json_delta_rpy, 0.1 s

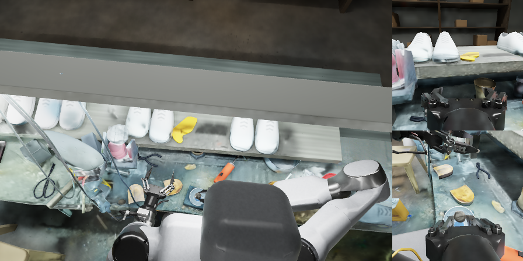R 230 46 83, 12 70 -70, 99 -17 0, 27. L 302 204 174, 96 -15 -25, -15 -99 1, 88. Camera -17 56 1360, 39 2 -92, 10 -99 2

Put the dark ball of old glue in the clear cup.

{"right": {"position": {"x": 0.2, "y": 0.4, "z": -5.9}, "grip": 0.13}}
